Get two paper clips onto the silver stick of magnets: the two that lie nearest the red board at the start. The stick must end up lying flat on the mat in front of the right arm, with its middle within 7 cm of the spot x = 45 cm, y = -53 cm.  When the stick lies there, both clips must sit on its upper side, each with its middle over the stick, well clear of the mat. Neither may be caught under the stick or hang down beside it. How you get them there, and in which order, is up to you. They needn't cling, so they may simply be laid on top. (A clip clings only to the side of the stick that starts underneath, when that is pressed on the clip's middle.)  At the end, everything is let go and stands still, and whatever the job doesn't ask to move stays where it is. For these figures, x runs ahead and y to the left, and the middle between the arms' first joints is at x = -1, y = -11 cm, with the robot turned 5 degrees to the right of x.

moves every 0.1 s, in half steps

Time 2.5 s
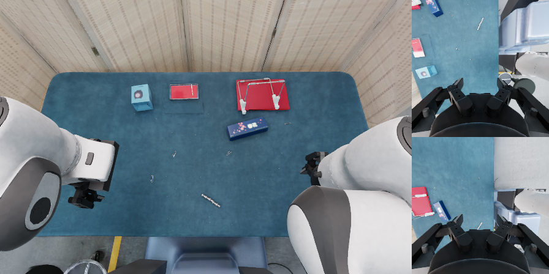C567 R559638271501600500494500400085e552555152 L437639278501600501492502400085e428555159

R484524500500508500460
R468546503500516500460
R447568505500522500460
R429584503498524502468
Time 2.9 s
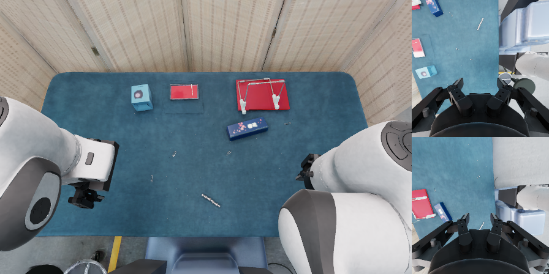C567 R557640271502600501488501401054e551554152 L437639278501600501492502400085e428555159

R421590503498524504484
R417588504498524504493
R415586506498524504500
R415584506498524504500
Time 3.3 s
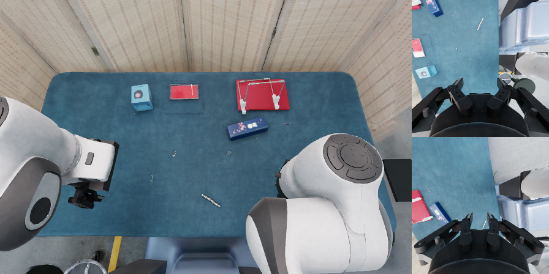C567 R545652272502600502475502403038e550552157 L437639278501600501492502400085e428555159

R433566504496518504500
R436566502496516504500
R431568504495518506500
R423576505497520506500
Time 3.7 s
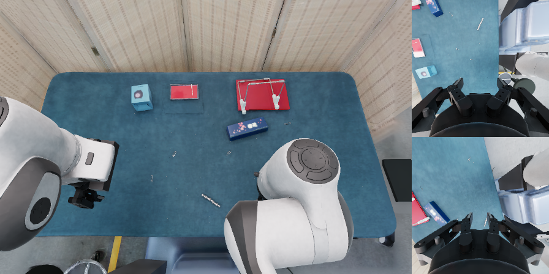C567 R537660273501600502467502405038e549550163 L437639278501600501492502400085e428555159

R436566500498516504500
R434572500496516504500
R432574500496518504500
R424580501498520504500
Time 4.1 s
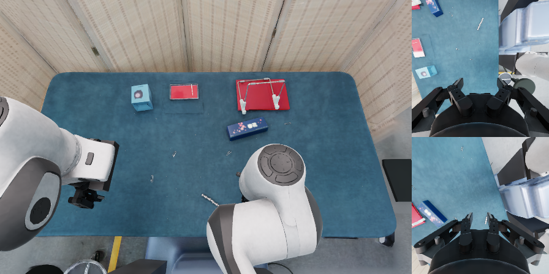C567 R528668274501600502460502408038e548548170 L437639278501600501492502400085e428555159

R436568498496516504500
R434572498496516504500
R434576500495516506500
R425580503497518506500
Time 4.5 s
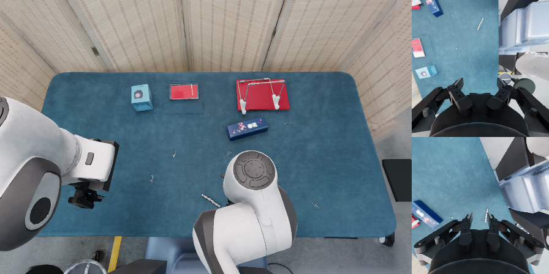C567 R520676274502600502453503412038e546547179 L437639278501600501492502400085e428555159

R438568500495516506500
R438574502495516506500
R441572505496514504500
R445572507496514504500
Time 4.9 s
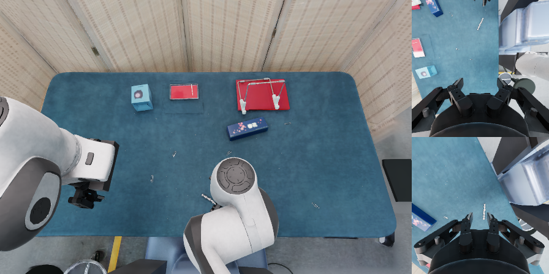C567 R512685274500600503447502415038e545547190 L437639278501600501492502400085e428555159

R455562508496510502500
R465558509496508502500
R475552510496506500500
R479548508496504500500
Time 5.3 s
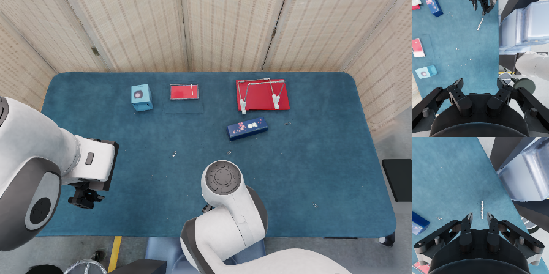C567 R507692274500600502443501418038e544548199 L437639278501600501492502400085e428555159

R481544506
R481540506496504502500
R486534505
R487532505
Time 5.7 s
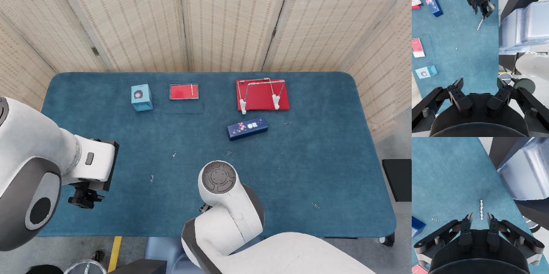C567 R506695275500600501442501419038e544549205 L437639278501600501492502400085e428555159

R490530503
R492532503
R492530503
R494526503
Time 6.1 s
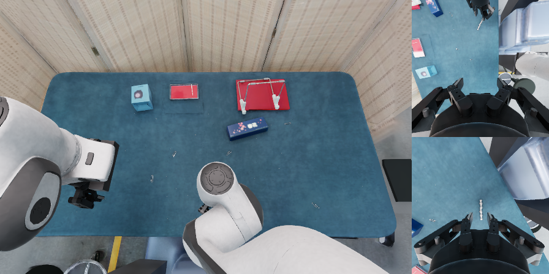C567 R505697275500600501442501419038e544550208 L437639278501600501492502400085e428555159

R495522506
R497518506
R499514506
R500514504
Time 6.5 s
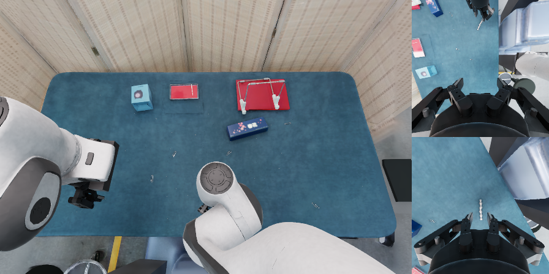C567 R505698275500600501442500419038e544550210 L437639278501600501492502400085e428555159

R500514504
R498514504
R498510504
R498506502
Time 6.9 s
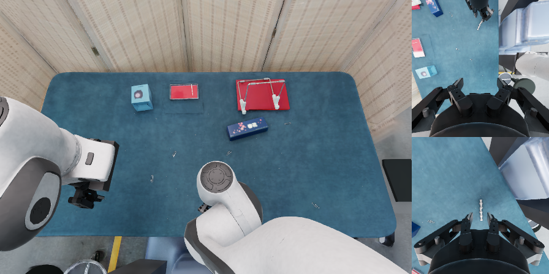C567 R505700275499600500442500419038e545551212 L437639278501600501492502400085e428555159

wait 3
R502496498
R502496498
R502496498
R502496498
R502496498
R502496498
R502496498
R498510496502496498500
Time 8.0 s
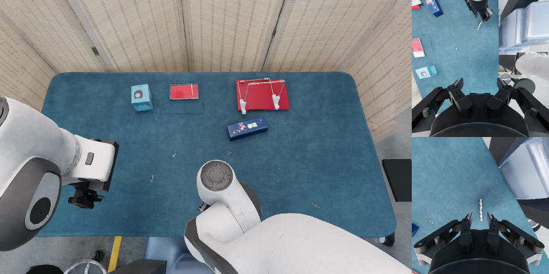C567 R504701275499600500442499419038e545551213 L437639278501600501492502400085e428555159

R497522492502494498500
R497536492
R497548488
R495546487
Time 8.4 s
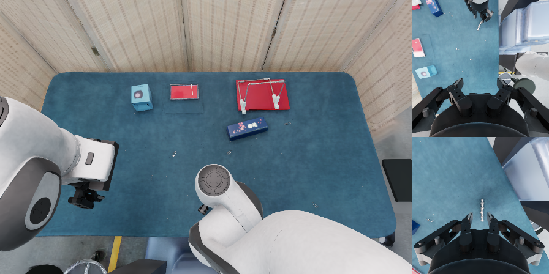C567 R505703276501600502444503417038e545552215 L437639278501600501492502400085e428555159

R493546489496500504500
R493542491
R493538493
R492534495
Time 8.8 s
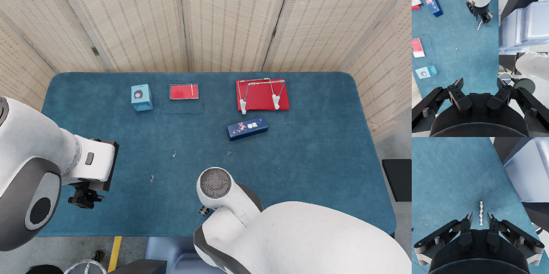C567 R505707275500600502444502417038e545554220 L437639278501600501492502400085e428555159

R492532497
R492530499
R492528499
R490526501
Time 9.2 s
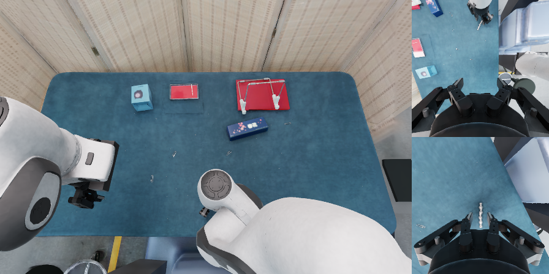C567 R505709274500600502444502417038e545555222 L437639278501600501492502400085e428555159

R490522501
R490520503
R490518503
R490516503
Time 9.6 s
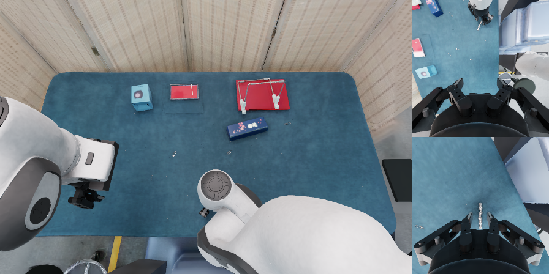C567 R505710274500600502444501417038e544555223 L437639278501600501492502400085e428555159

R492516503
R492516503
R492514503
R494512503
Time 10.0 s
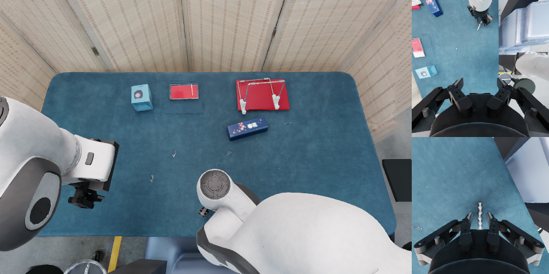C567 R504711274500600501444501417038e544556224 L437639278501600501492502400085e428555159

R496506502
hold
hold
R502494500
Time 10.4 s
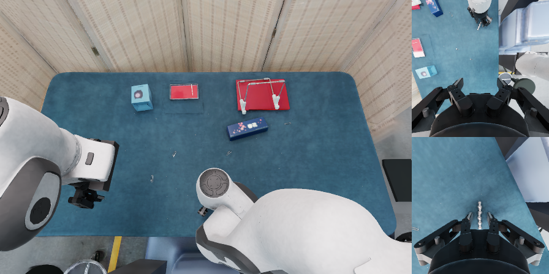C567 R504713274499600500444500417038e544557226 L437639278501600501492502400085e428555159

R502494500
R502494498
R502494498
R502494498
R502494498
R502494498
R502496498
R502496498500500500462
R502496498500500500462
R502498496500500500463
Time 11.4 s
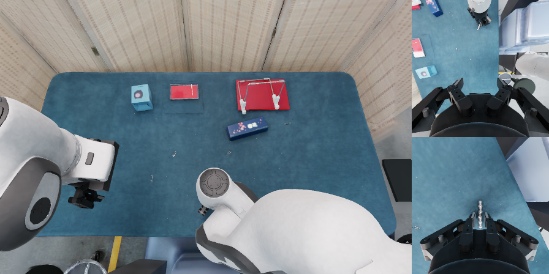C567 R504712275499600501444500417016e544557226 L437639278501600501492502400085e428555159

R503500494498500500478
R503500494498500500491
R503500494498500500491
R502500496498500500491
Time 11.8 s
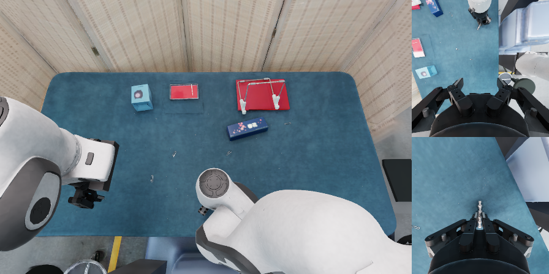C567 R503712275499600501444500417010e544557226 L437639278501600501492502400085e428555159

R504500498
R504500498
R504500498
hold
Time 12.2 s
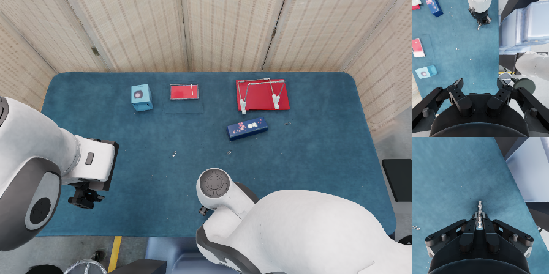C567 R504712275499600501444500417010e544557226 L437639278501600501492502400085e428555159

hold
hold
hold
hold
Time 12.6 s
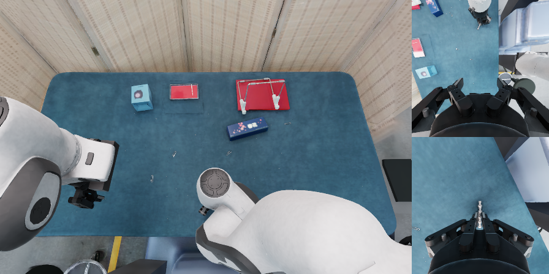C567 R504712274499600500444500417010e544556225 L437639278501600501492502400085e428555159

R500488500
R500476500
R512460505502484500491
R525448510502468500491
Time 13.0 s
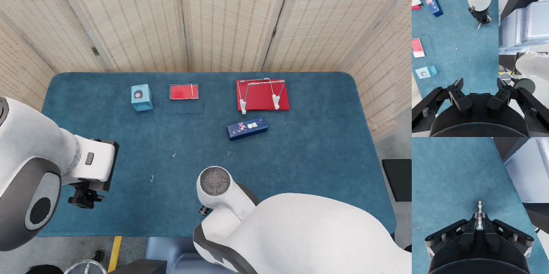C567 R504710274499600499447498415010e545555223 L437639278501600501492502400085e428555159

R548448519504456498491
R566452524504450498491
R580462530504446498491
R586470530502446500491
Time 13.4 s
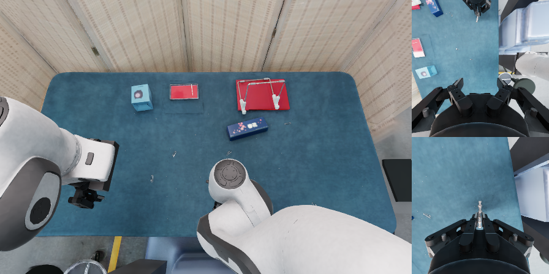C567 R513703278499600499471499404010e548552215 L437639278501600501492502400085e428555159

R587478532502446500491
R587482534502446500491
R560488526502462500491
R560490528502464500491
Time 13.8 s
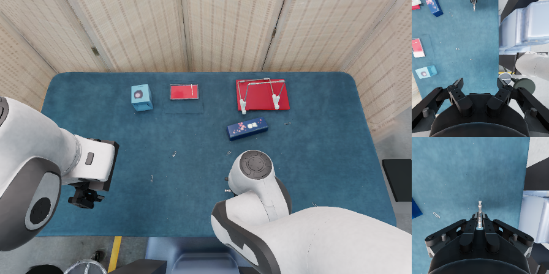C567 R526701282499600499496499400010e550550212 L437639278501600501492502400085e428555159

R564492528502460500491
R554492525502466500491
R567492532502464500491
R575494535502462500491
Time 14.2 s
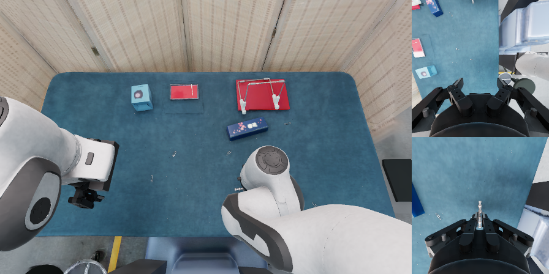C567 R535700284499600499516499401010e552550212 L437639278501600501492502400085e428555159

R563494534502468500491
R569494539500466500491
R572496545500462500491
R560496544500466500491
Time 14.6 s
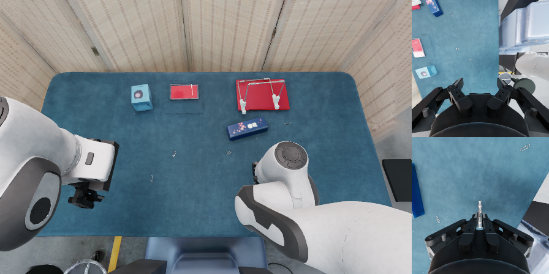C567 R546699287499600499534499406010e555550212 L437639278501600501492502400085e428555159

R570500547502464500491
R576506549502460500491
R566510544500464500491
R574514547500462500491
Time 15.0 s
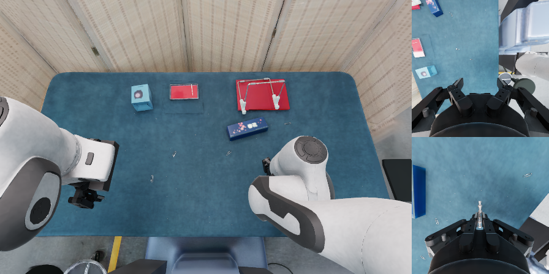C567 R555698290499600500548500412010e557550212 L437639278501600501492502400085e428555159

R578520551498460500491
R570522549498464500491
R578524551498462500491
R583528554498458500491
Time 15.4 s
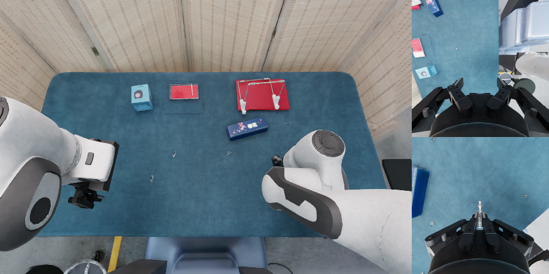C567 R566698294499600500565500424010e562552215 L437639278501600501492502400085e428555159

R574526549500462500491
R582530552500460500491
R586532552498458500491
R576532549498464498491
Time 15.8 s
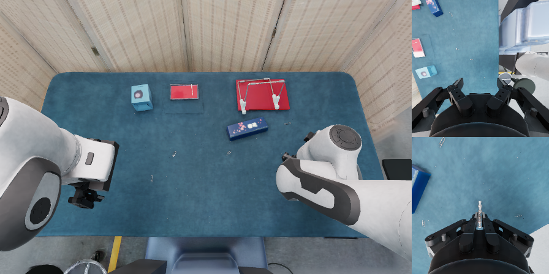C567 R577700298499600500579501439010e567554219 L437639278501600501492502400085e428555159

R582536550498460498491
R580540550500460498491
R574538547500462498491
R568542543498468498491
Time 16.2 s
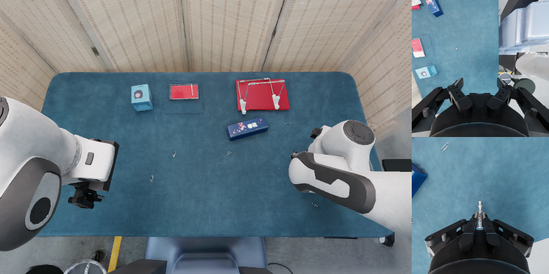C567 R586702302499600500589501454010e573557222 L437639278501600501492502400085e428555159

R561542540498472498491
R553542537498476498491
R545540534500480498491
R537540530500486498491
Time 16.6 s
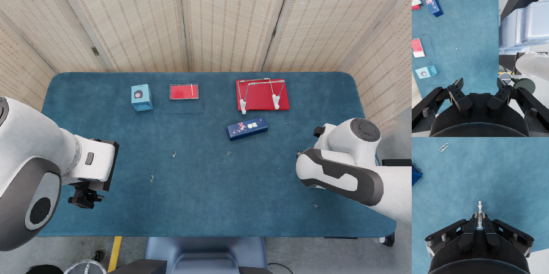C567 R592705304498600499593501464010e577560225 L437639278501600501492502400085e428555159

R532538525500492498491
R530538523500494496491
R526534523
R522534522
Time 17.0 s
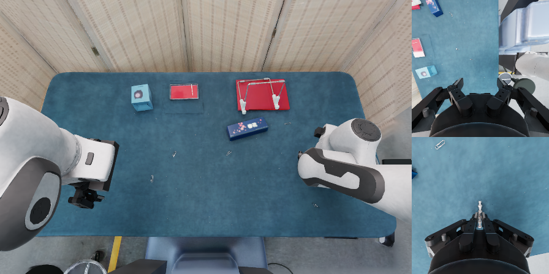C567 R594708304498600498594501466010e579561227 L437639278501600501492502400085e428555159

R520534524
R518532524
R516530524
R516528524
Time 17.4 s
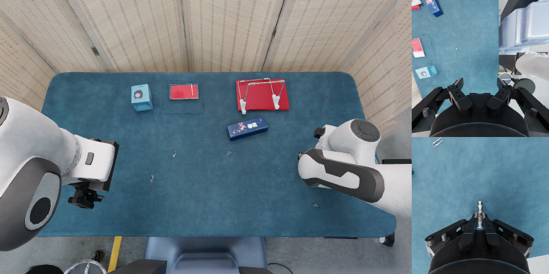C567 R594709304498600498594501466010e580562228 L437639278501600501492502400085e428555159

R516528524
R516526524
R516524524
R514522523
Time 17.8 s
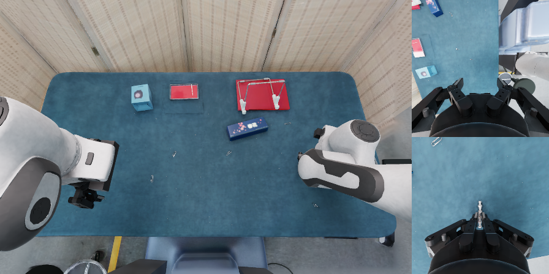C567 R594710304498600498594501466010e581563228 L437639278501600501492502400085e428555159

R514522525
R512522521
R506518517
R503510510
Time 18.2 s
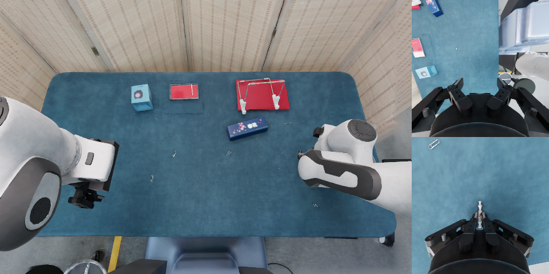C567 R596712307500600499594500467010e582565231 L437639278501600501492502400085e428555159

R500502504
hold
R499500494
R499500494
R499500494
R499500494
R499500494
R499500494
R499500494
R499500494
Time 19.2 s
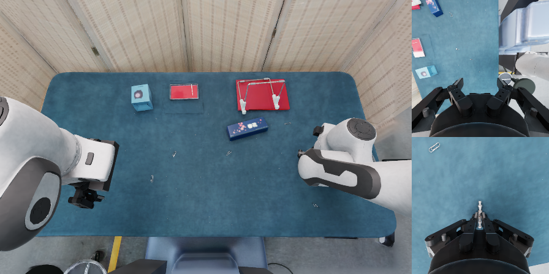C567 R596712308500600500594500467009e582565231 L437639278501600501492502400085e428555159

R499500494498500502521
R499500494498500502521
R497500494498500502521
R498498496500500502512
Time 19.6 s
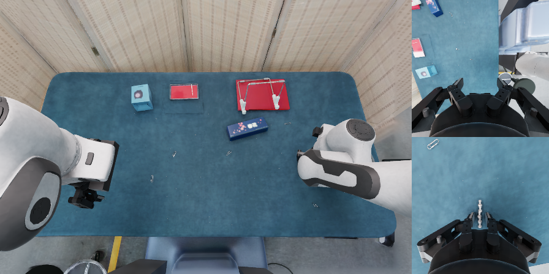C567 R596713307500600499594500467030e582565231 L437639278501600501492502400085e428555159

R500494500
R502490502
R502490502
R500490504
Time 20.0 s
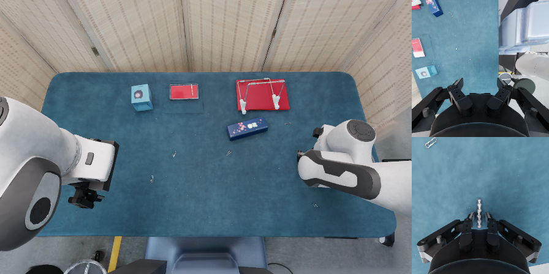C567 R596713307499600499594500467030e583565231 L437639278501600501492502400085e428555159

R500490504
R500490504
R500492502
R500494500
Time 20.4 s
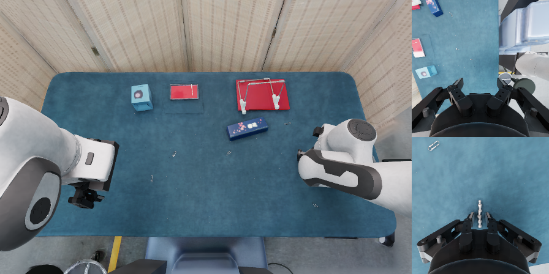C567 R596713307499600500594500467030e583565231 L437639278501600501492502400085e428555159

hold
hold
R498500496
R498502496
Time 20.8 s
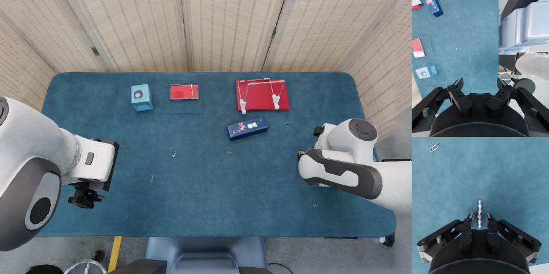C567 R596712308499600500594501467030e583565231 L437639278501600501492502400085e428555159

R498502496
hold
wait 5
R500484500
R500470500
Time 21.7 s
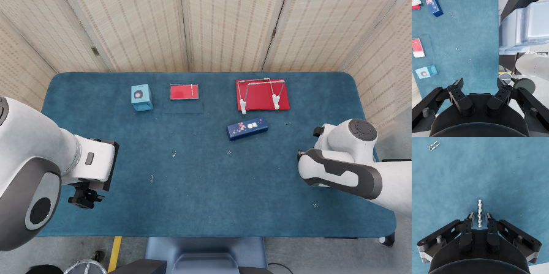C567 R596712307499600499594501467030e582564230 L437639278501600501492502400085e428555159

R497450514500514498500
R496434524500528498500
R490434547500542498500
R486438569498552498500
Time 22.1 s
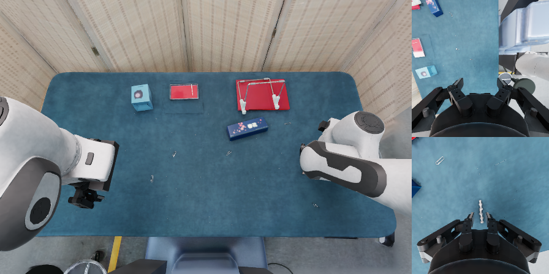C567 R595704310499600499589501455030e579561228 L437639278501600501492502400085e428555159

R481454591498556498500
R478470606500558500500
R486488583500542500500
R490504587500542500500
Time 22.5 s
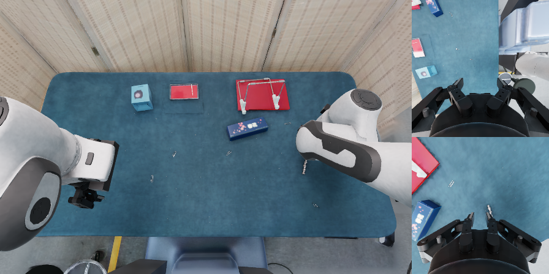C567 R591696321499600500576501435030e575561229 L437639278501600501492502400085e428555159

R493516592498546500500
R499520580498540500500
R495524592498542500500
R493526600498546500500
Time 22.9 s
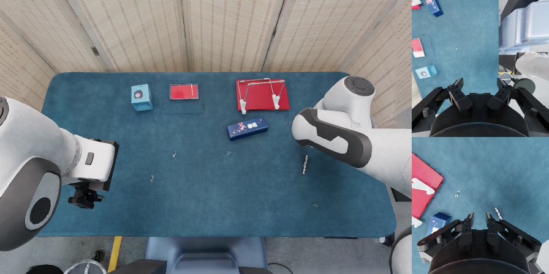C567 R589695329499600500565501424030e575564234 L437639278501600501492502400085e428555159

R496524586498540500500
R495530592498540500500
R496534590498540500500
R498534586498540498500
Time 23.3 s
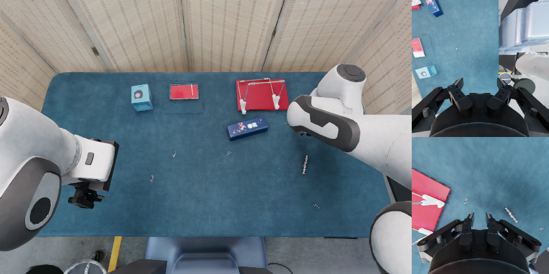C567 R587696339498600500549501413030e575569240 L437639278501600501492502400085e428555159

R499538580498536498500
R500540568500530498500
R503540558500526498500
R505538549498522498500
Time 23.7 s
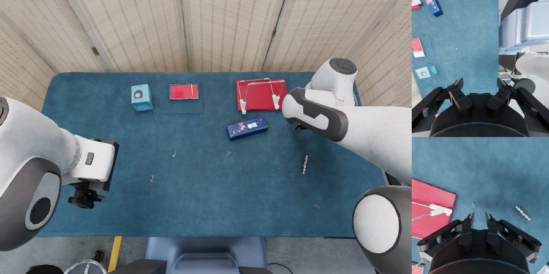C567 R585700347498600500535501407030e574575246 L437639278501600501492502400085e428555159

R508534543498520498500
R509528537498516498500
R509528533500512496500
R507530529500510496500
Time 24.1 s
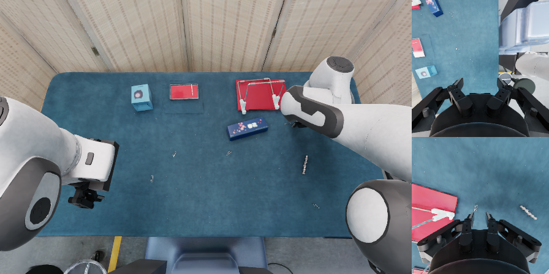C567 R585702350497600500531501405030e574578249 L437639278501600501492502400085e428555159

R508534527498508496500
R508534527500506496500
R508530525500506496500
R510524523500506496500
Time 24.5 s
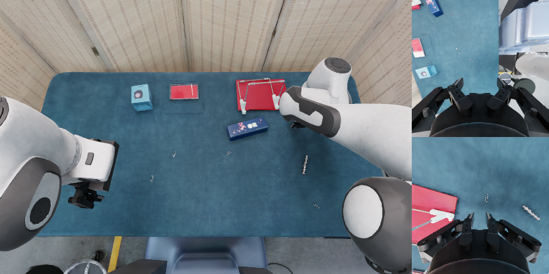C567 R585704350497600499530500405030e574579250 L437639278501600501492502400085e428555159

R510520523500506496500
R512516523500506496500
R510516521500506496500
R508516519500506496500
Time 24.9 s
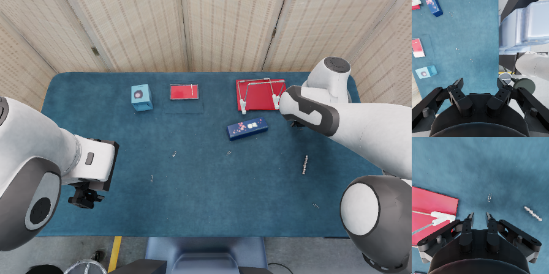C567 R586705352498600500529500404030e574581251 L437639278501600501492502400085e428555159

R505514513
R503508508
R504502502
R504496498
